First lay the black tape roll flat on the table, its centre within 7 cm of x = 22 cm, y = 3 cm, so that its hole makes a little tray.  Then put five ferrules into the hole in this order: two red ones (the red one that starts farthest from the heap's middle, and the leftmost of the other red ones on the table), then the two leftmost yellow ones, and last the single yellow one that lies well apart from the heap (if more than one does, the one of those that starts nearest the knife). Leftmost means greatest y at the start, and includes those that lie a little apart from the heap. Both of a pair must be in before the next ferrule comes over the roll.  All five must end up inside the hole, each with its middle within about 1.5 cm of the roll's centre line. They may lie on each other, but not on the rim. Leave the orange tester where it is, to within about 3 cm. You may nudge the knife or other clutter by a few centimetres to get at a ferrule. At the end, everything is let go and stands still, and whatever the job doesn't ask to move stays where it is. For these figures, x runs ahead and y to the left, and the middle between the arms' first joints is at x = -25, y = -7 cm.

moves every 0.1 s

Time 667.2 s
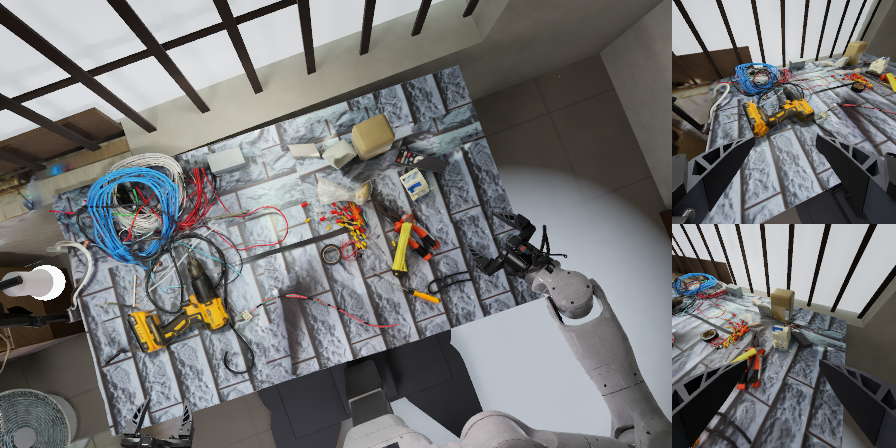C585 R582822277443557559571498571089e641757168 L401822178501561580600502498090e469805094

R488505498499497497483
R475509496498493494483
R456515491496488491490
R446520489495485488500
R438522488494483487500
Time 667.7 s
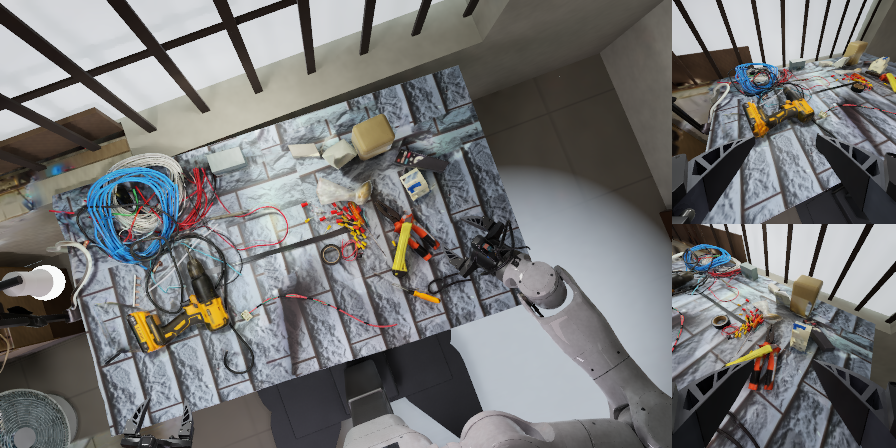C585 R565829274444569546558493581073e639754184 L401822178501561580600502498090e469805094

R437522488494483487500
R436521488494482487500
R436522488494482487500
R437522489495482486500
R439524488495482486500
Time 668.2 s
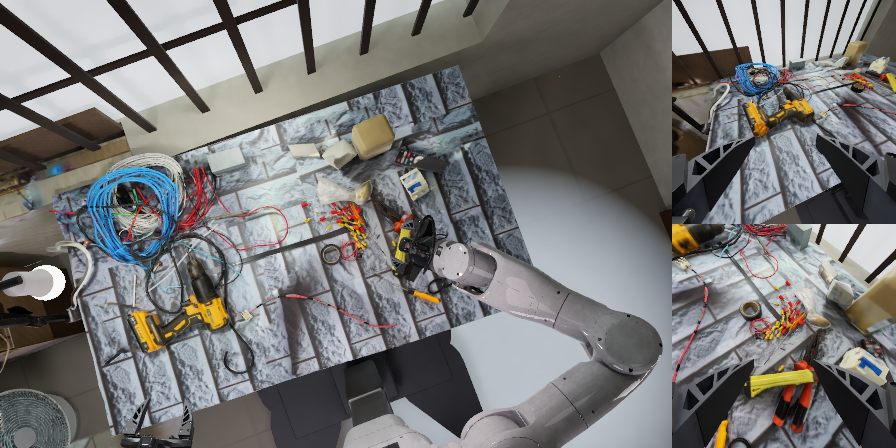C585 R533840268452585521529492595073e622746219 L401822178501561580600502498090e469805094

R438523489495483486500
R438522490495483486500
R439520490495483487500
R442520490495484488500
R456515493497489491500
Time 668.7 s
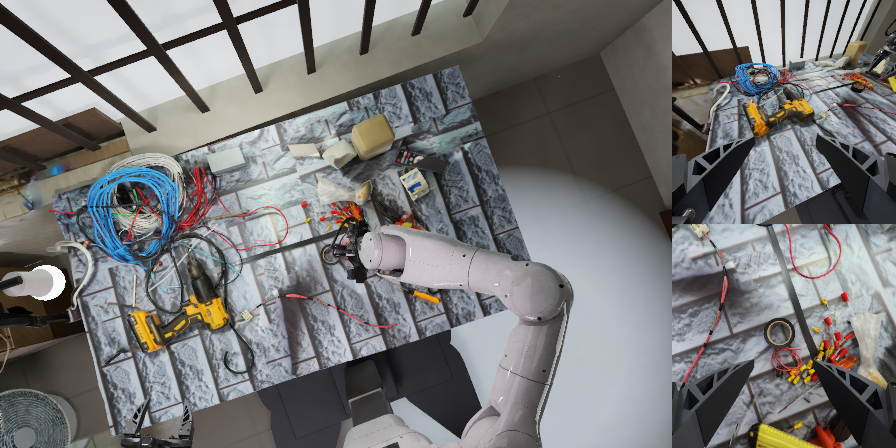C585 R504851263470595501500498600073e587745242 L401822178501561580600502498090e469805094

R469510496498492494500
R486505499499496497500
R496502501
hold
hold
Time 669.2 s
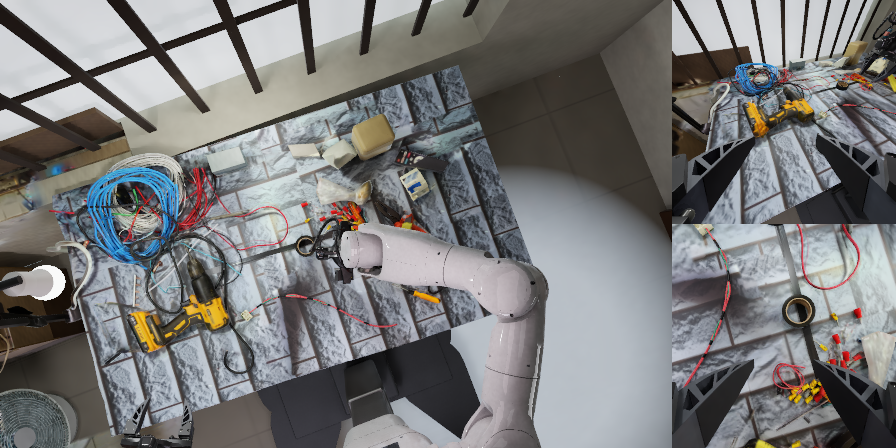C585 R499852262474597499495500600073e577746244 L401822178501561580600502498090e469805094

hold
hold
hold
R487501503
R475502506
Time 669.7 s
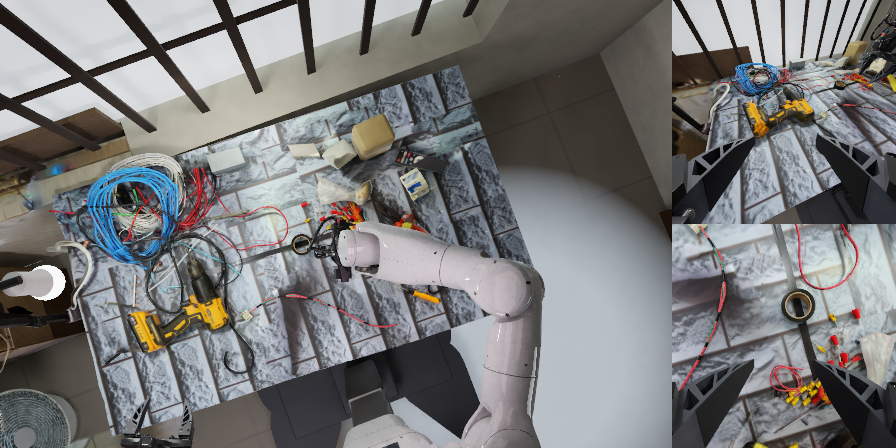C585 R496853264475597499495499600073e573747244 L401822178501561580600502498090e469805094

R457504509
R446508513
R452511511
R463514508
R482514504
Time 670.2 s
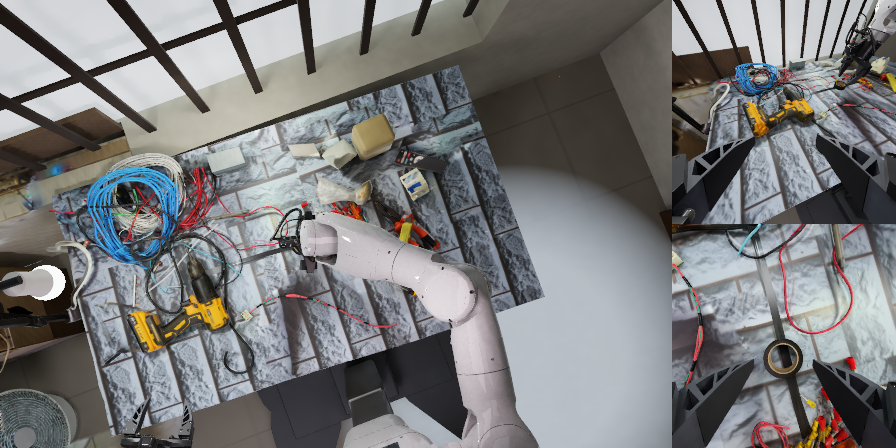C585 R476858269474597499495500600073e553754242 L401822178501561580600502498090e469805094

R494513500
R500514500
R499514499
R500512499
R500509499
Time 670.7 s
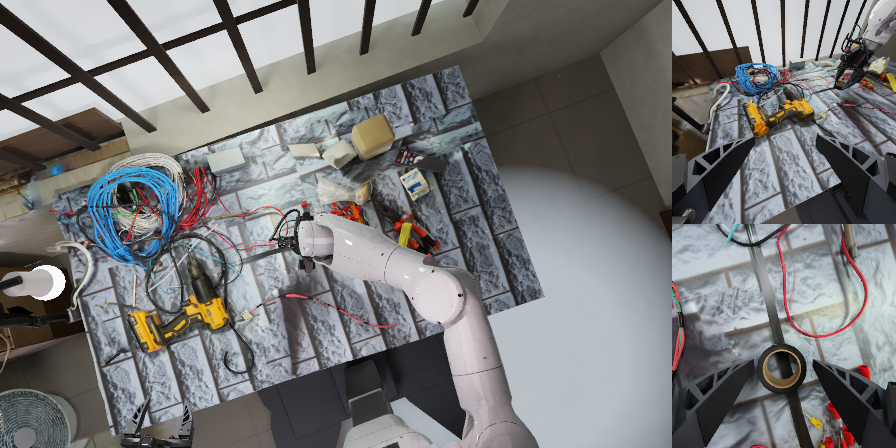C585 R475865269474597499495499600073e550759240 L401822178501561580600502498090e469805094

R500505499499500500474
R499502498499500500474
R499500499500500500485
R499500499500500500491
R499500499500500500491
R499500499500500500491
R498489498
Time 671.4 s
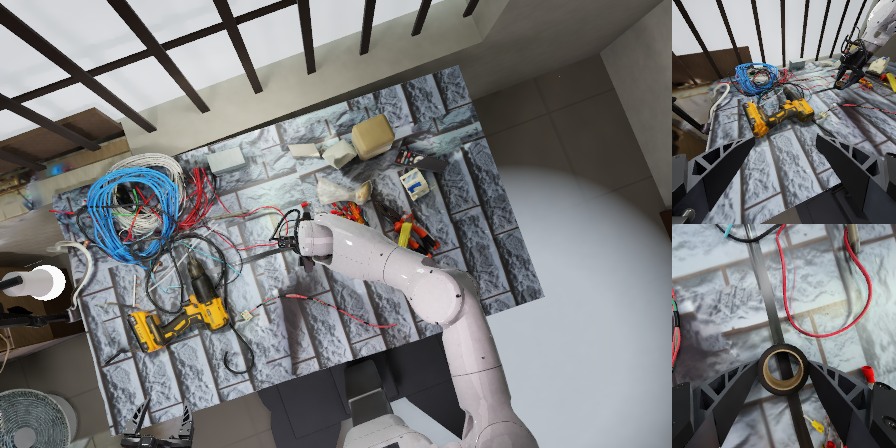C585 R475865268475597499495500600056e550759240 L401822178501561580600502498090e469805094

R498479496
R492478493500498501490
R488484488500497501490
R482493479500495501490
R478497474500493501490
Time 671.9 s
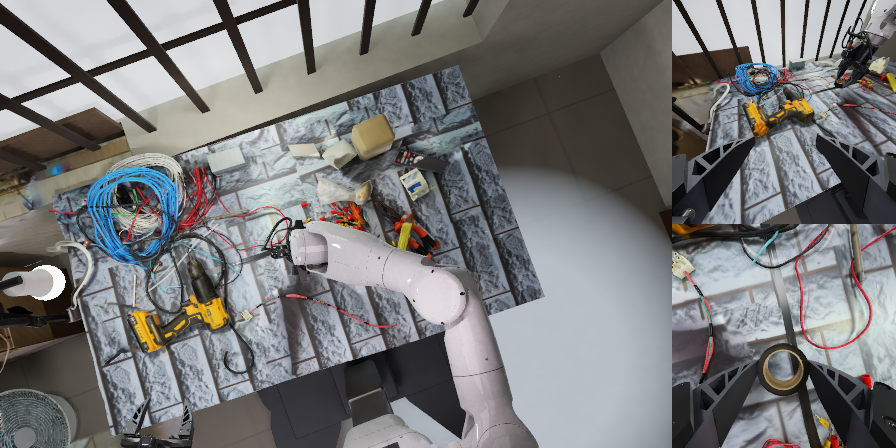C585 R470859262474597497490500600056e549756240 L401822178501561580600502498090e469805094

R480500475500494500490
R484503479500495500490
R491502488
R496501496
hold
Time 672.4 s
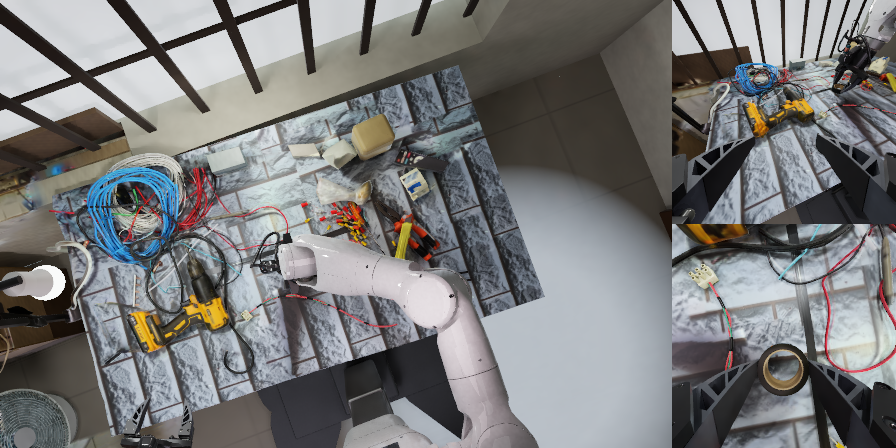C585 R465860255475597496484500599056e545757239 L401822178501561580600502498090e469805094

hold
R499499501
R499499501
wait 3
R500508501
R500517501
R501517498
R502512498
R501506499500500500516
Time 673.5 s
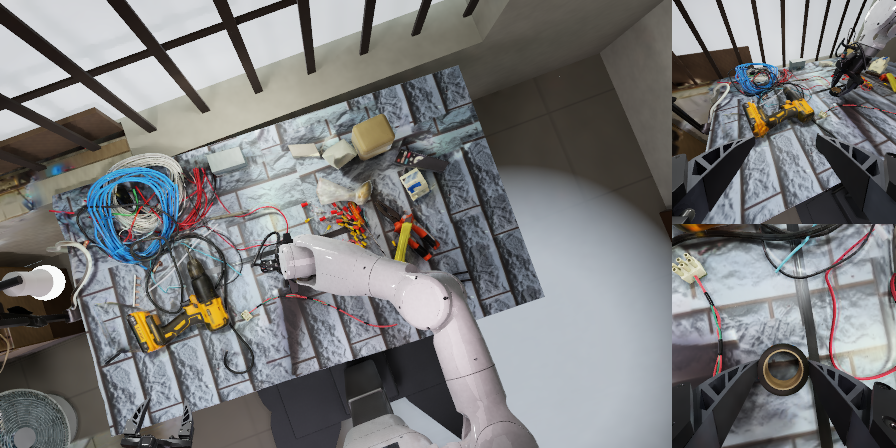C585 R465865255474596496485500599058e544760238 L401822178501561580600502498090e469805094

R501504499500500500516
R501502499500500500511
R501501499
R501501499
R501501499
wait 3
R502488501
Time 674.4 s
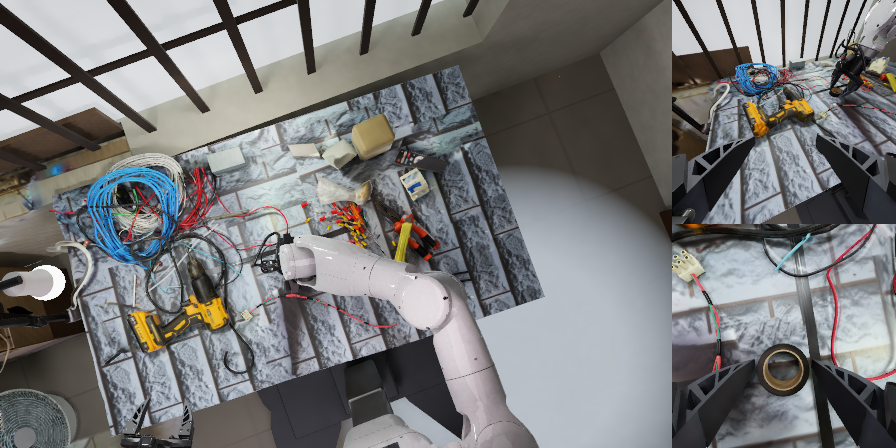C585 R465865255474597496484500599071e544760238 L401822178501561580600502498090e469805094

R502476502
R502473513
R504479520502500501500
R509486528504501502500
R511490532505501502500
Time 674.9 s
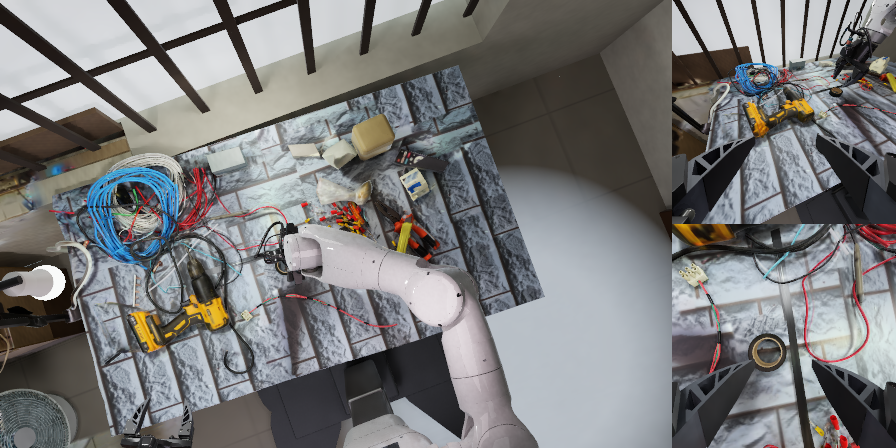C585 R468856263473596499485497599071e548754240 L401822178501561580600502498090e469805094

R517494544506501502460
R520495557507501502460
R524499562508502502462
R522502559508502503481
R518506543505501502493
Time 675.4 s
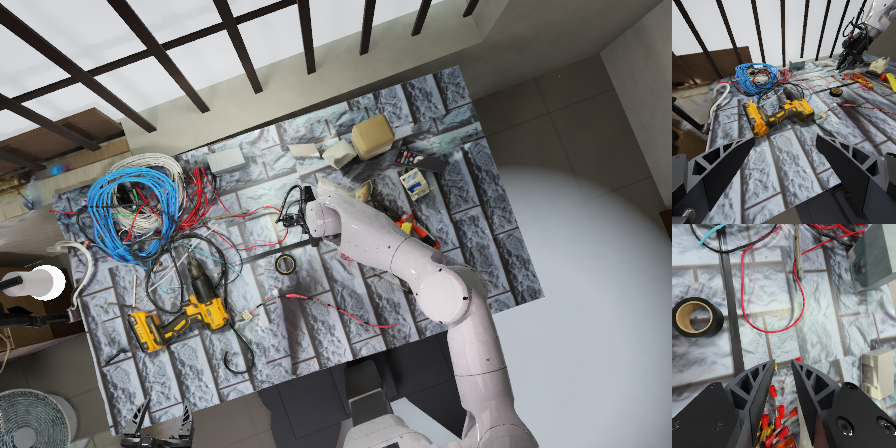C585 R477856289468594511486484598021e551755241 L401822178501561580600502498090e469805094

R513506530504501500500
R505503515
R501500504
hold
hold
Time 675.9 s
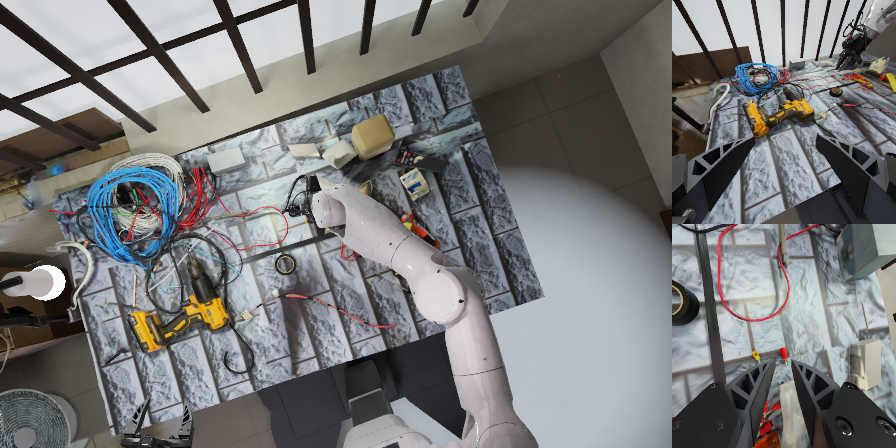C585 R480857294468594513487482597020e551757241 L401822178501561580600502498090e469805094

hold
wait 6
R495509502500498500500
R491518504500495500500
R492522501500495500500
R495518500
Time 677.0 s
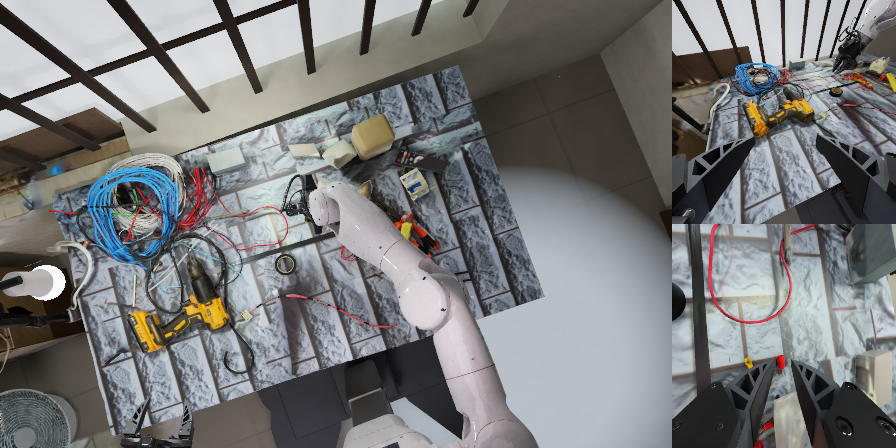C585 R477863296467594512482481596020e544764237 L401822178501561580600502498090e469805094

R498513500
R499511499
R500507499499499500486
R500504498499499500486
R500502499500500500494
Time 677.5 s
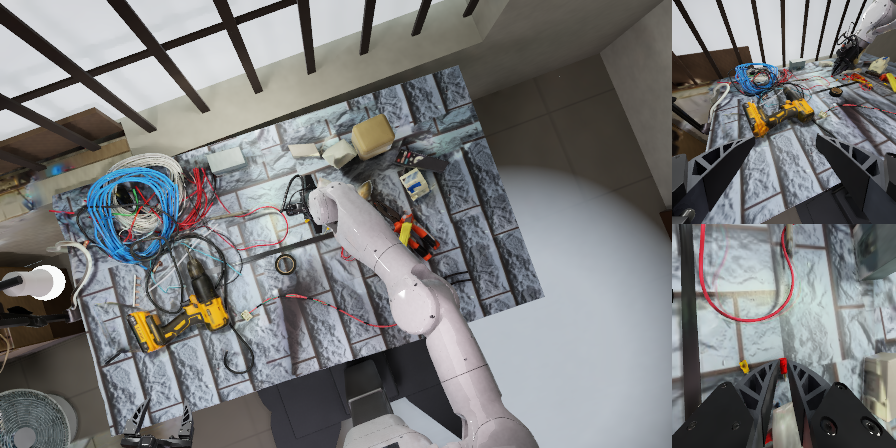C585 R477866296467594511481482596009e541768235 L401822178501561580600502498090e469805094

R500502498
R500502498
R500502498
R500502499
R500502499
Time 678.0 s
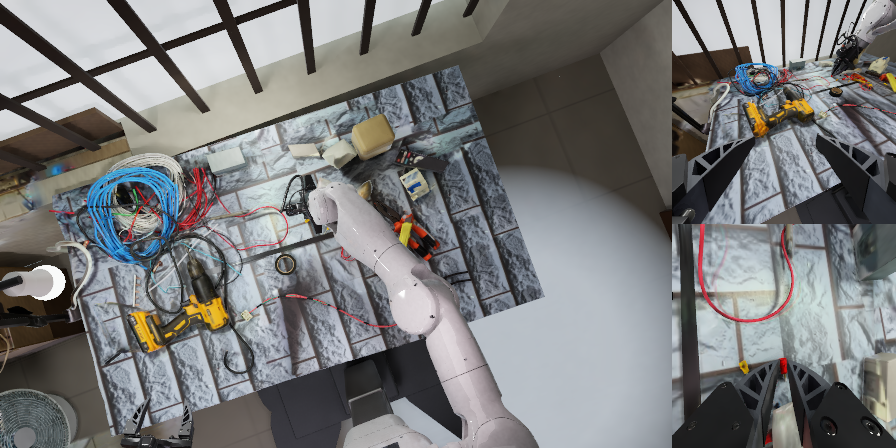C585 R477866296467594511481481596009e541768235 L401822178501561580600502498090e469805094

R500502499
R500501498
R501501498
R500501498
R500501498
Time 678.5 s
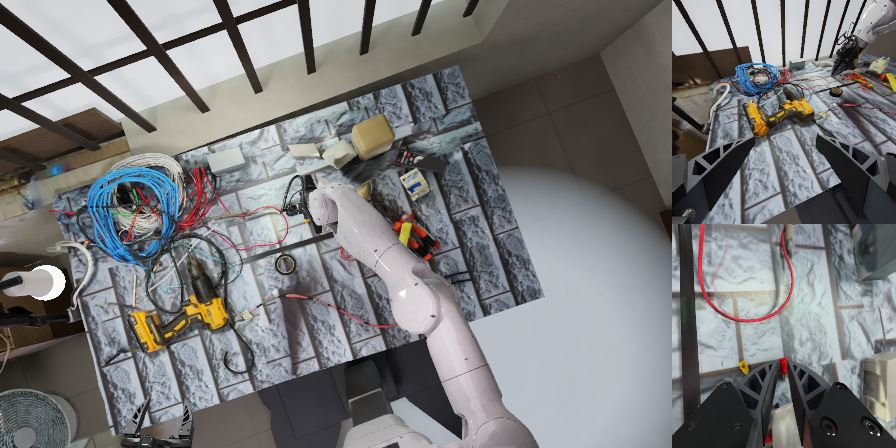C585 R477866296467594512481481596009e541768235 L401822178501561580600502498090e469805094

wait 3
R500489497
R500478496
R496473492500499500500
R493475488499499499500
R491483477498497498500
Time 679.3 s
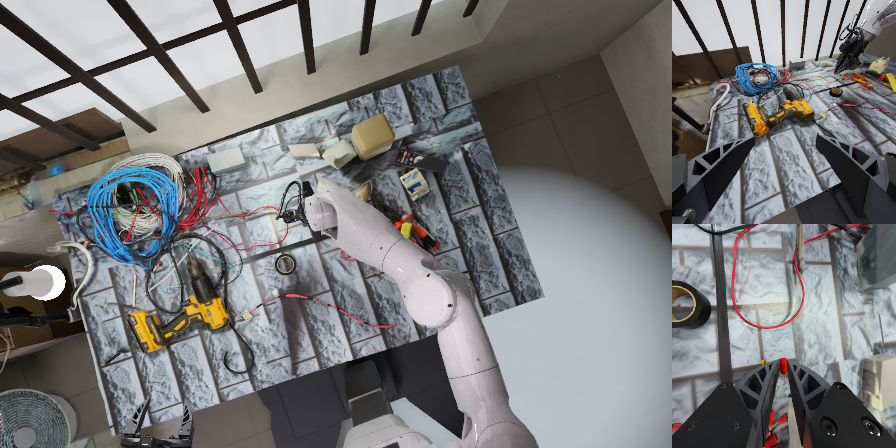C585 R477859290470595509480485597009e547759239 L401822178501561580600502498090e469805094

R491486474498497498500
R488489460496496497500
R485490449495495496500
R483494445495494496500
R484497447495494497500
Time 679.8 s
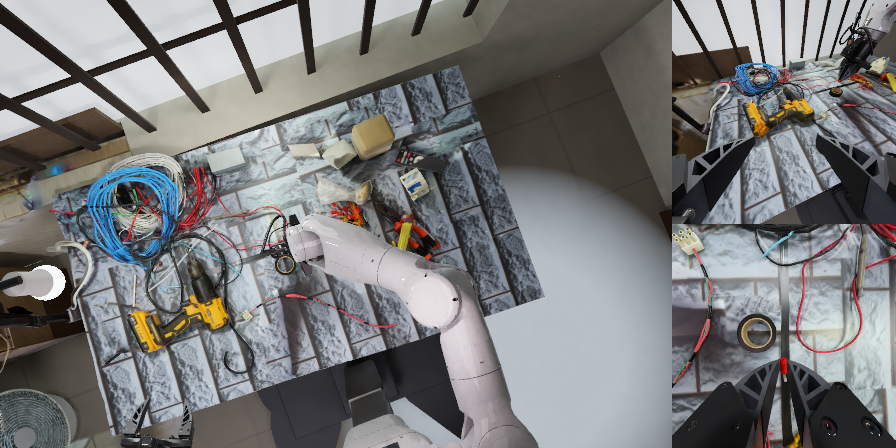C585 R471857264478598497471497596009e546752240 L401822178501561580600502498090e469805094

R487499462497496498500
R490499475498497498500
R494498490
R496497498
R498497503
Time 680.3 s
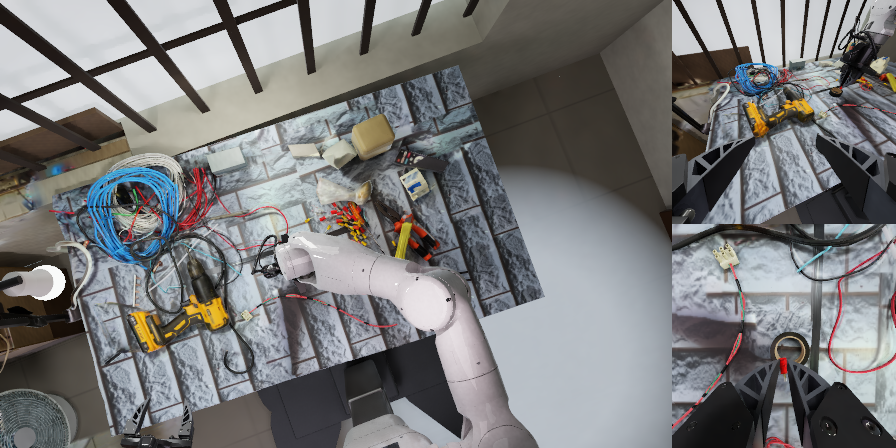C585 R469857254481598493467501595009e544752239 L401822178501561580600502498090e469805094

R498497503
R498497503
R498498503
R499499502
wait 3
R493506499
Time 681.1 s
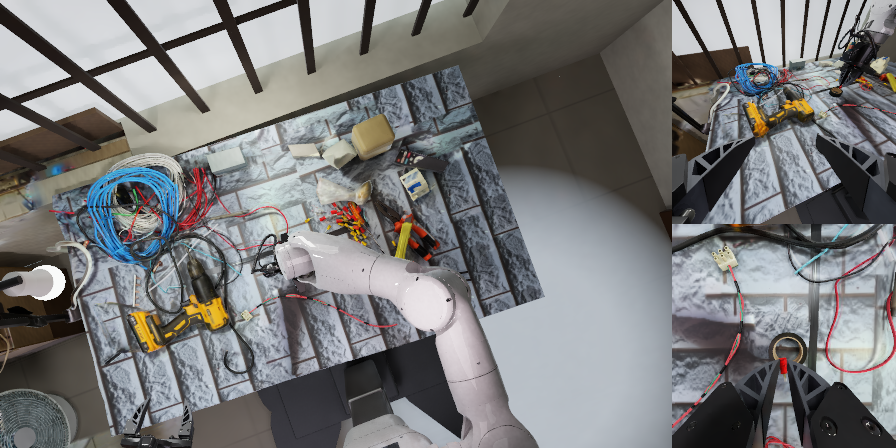C585 R468857255481598493468500595009e543752239 L401822178501561580600502498090e469805094

R487512498
R490516496
R495514497
R500511499
R501509498
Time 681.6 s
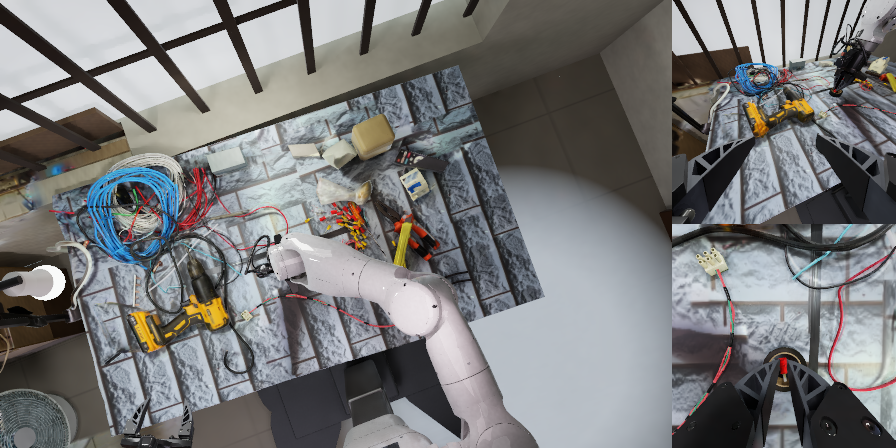C585 R464862255480598493468500595009e539757236 L401822178501561580600502498090e469805094

R502506499500500500504
R502504499
R502503499
R502503499
R502503499
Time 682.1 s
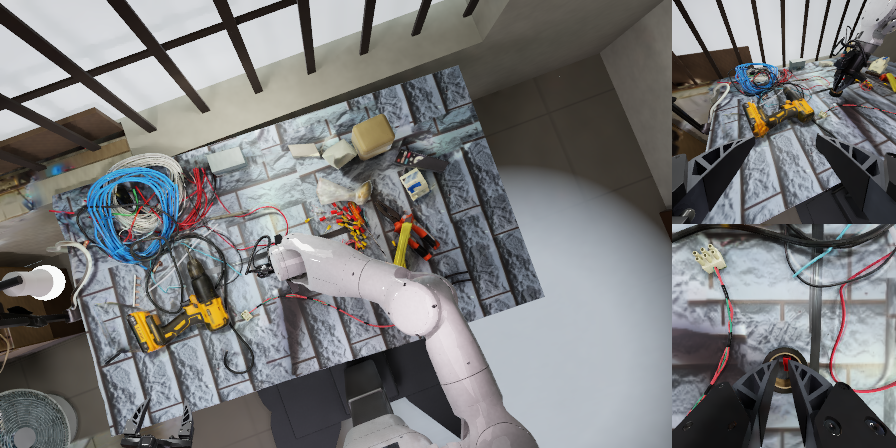C585 R464863255480598493468500595012e539757236 L401822178501561580600502498090e469805094

R502502499
R501501499
R501501500
R503490502
R505478504
R514476519501499501500
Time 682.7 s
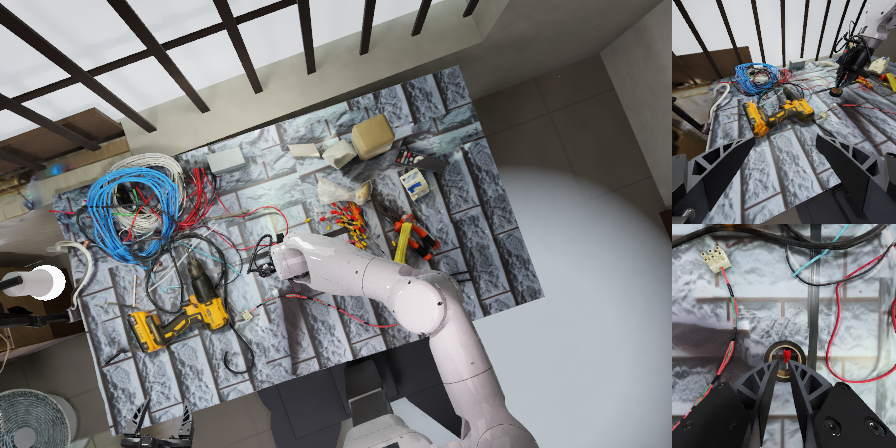C585 R466859256480598493467500594012e541754238 L401822178501561580600502498090e469805094

R524482531502498501500
R537491544504497500507
R542495550504497501507
R543501550503498501500
R541504549504498501500
